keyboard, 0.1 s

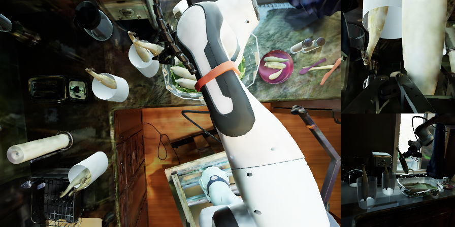R -98 553 202, -76 65 -3, 2 -2 -100, 42. Camera 1066, -7 100 -6, 100 7 0

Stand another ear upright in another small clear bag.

> a9 r1 j1 x40
